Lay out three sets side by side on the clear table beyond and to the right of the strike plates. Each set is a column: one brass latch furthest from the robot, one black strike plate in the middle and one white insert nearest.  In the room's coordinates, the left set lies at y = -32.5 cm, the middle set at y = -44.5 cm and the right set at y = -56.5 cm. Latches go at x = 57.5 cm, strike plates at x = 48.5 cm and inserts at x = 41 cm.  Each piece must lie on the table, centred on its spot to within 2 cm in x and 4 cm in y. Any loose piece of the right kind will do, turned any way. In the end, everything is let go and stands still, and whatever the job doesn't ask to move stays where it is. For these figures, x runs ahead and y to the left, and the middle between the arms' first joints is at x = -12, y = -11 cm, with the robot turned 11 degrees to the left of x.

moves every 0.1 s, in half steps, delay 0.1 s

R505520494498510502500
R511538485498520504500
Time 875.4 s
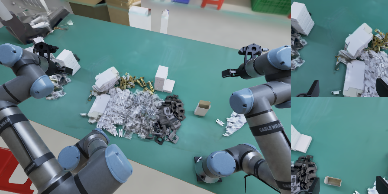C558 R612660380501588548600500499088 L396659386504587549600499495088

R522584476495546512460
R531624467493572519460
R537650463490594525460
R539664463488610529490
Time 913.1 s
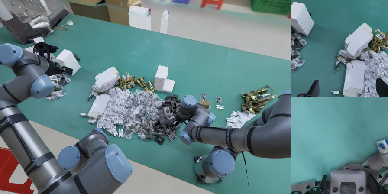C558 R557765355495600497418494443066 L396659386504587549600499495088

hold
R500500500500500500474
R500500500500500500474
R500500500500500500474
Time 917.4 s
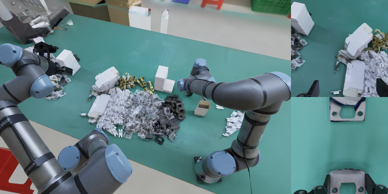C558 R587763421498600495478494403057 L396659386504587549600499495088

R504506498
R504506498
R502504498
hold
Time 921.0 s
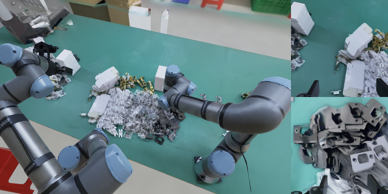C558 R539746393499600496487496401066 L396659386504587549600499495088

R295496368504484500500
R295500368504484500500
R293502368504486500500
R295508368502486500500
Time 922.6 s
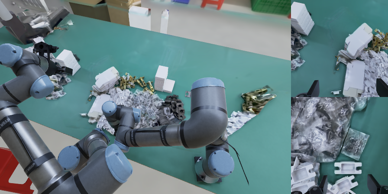C558 R458753342500600500506500400066 L396659386504587549600499495088

R498506498
R498504498
hold
hold
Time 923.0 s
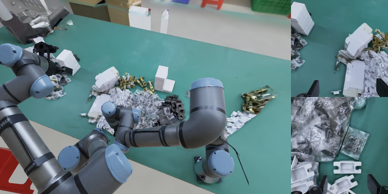C558 R457754342501600500506500400066 L396659386504587549600499495088

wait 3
R502518498
R504534496
R504556496500502502500
R506572496
R506566496
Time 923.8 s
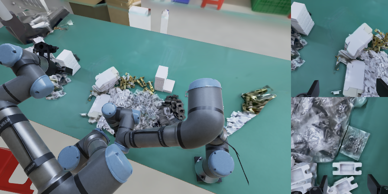C558 R457757341500600500506500400066 L396659386504587549600499495088

R504556498
R504544498
R504534498
R504524500
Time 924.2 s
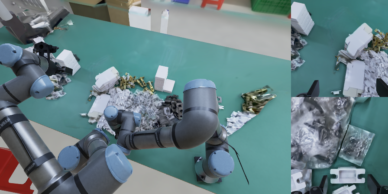C558 R457764341500600500505500400066 L396659386504587549600499495088

R502516500
R502510500
R502506500
R502504500
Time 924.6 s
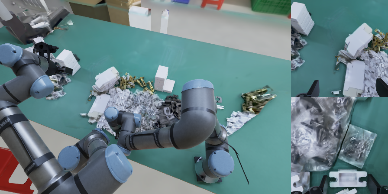C558 R457766341500600500505500400066 L396659386504587549600499495088

hold
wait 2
R502500500500500498474
R500500500500500498474
R500500500500500500474
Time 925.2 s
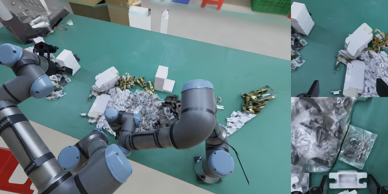C558 R458767341500600500505500400066 L396659386504587549600499495088

hold
R498484500500500500484
R498472500500500500484
R498450500500500500484
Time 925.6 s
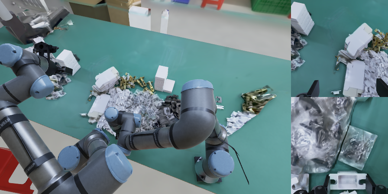C558 R458767341500600500505500400056 L396659386504587549600499495088

R498430500
R498430500
R500434500
R500452500
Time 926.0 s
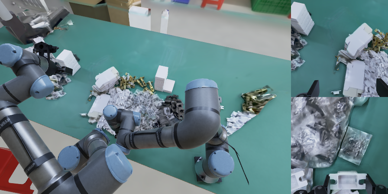C558 R458760341501600500505500400056 L396659386504587549600499495088

R500468500
R498482500
R498490500
R498494500
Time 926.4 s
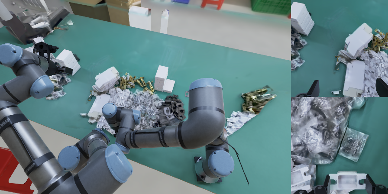C558 R458756341501600500505500400056 L396659386504587549600499495088

hold
hold
hold
hold
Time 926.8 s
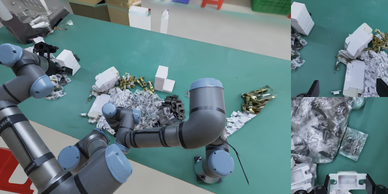C558 R458755341500600500505500400056 L396659386504587549600499495088

hold
R513488507500498500490
R525476514500496500490
R565462539500488500490
R603454562500482500490
R639452585500474500490
R665450599500468500490
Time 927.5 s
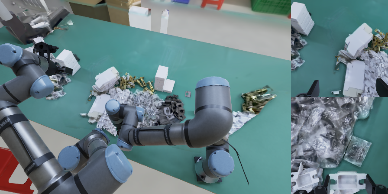C558 R464751345500600500509500400056 L396659386504587549600499495088

R680452610500464500490
R688454613500460498490
R692456615500454498490
R694458617500452498490
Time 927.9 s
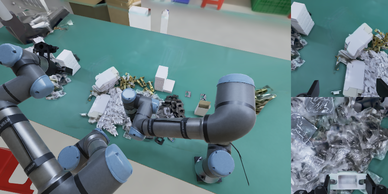C558 R484745358500600500523500403056 L396659386504587549600499495088

R696462616500448498490
R696464618500446500490
R696466618500444500490
R696468618500444500490
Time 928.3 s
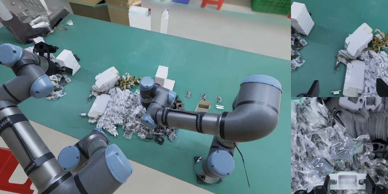C558 R504741370500600500541500409056 L396659386504587549600499495088

R698470616500442500490
R698472616500442500490
R700478612500442498490
R702482610498442498490
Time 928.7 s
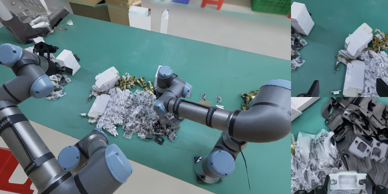C558 R527737385500600500561500421056 L396659386504587549600499495088

R705488604500444500490
R709494597500444500490
R715508579500446500490
R718520562500446500490
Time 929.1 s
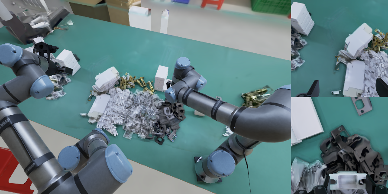C558 R555734400500600500580500440056 L396659386504587549600499495088

R720536534500450500490
R720552510498452500490
R713572481498456498490
R707586457498458498490
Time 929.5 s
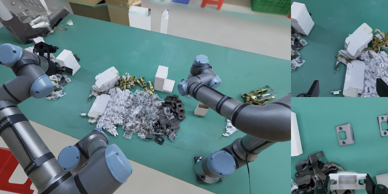C558 R581738406500600501591500458057 L396659386504587549600499495088

R682606445500464498490
R662622439500468500490
R616626450500478500490
R579628463498486500490
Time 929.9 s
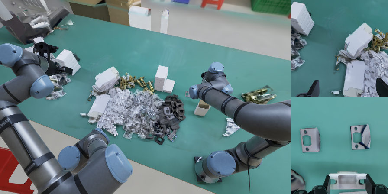C558 R603749401500600500596500473057 L396659386504587549600499495088

R546604476498492500490
R525582484
R511554491
R505532494
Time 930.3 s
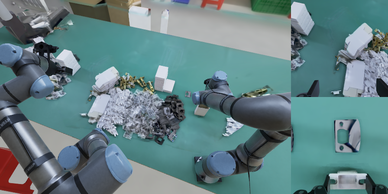C558 R611762398500600500598500478057 L396659386504587549600499495088

R504518496
R502510496
R502506496
R502504496
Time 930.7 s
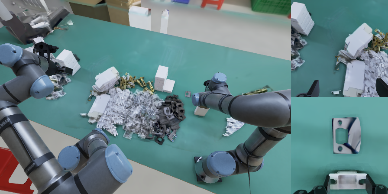C558 R611765397500600500598500478057 L396659386504587549600499495088

R502504498
R500502498
hold
hold
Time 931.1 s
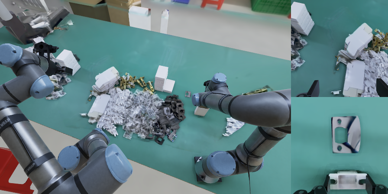C558 R611765397500600500598500478057 L396659386504587549600499495088

R500498500500500500514
R500496500500500500512
R500496500500500500512
R500496500500500500512
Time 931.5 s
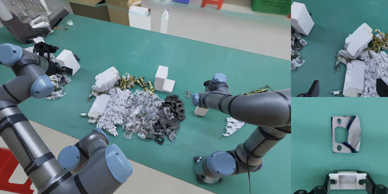C558 R611766397500600499598500478058 L396659386504587549600499495088

R500496502502500500508
R500496502
hold
hold
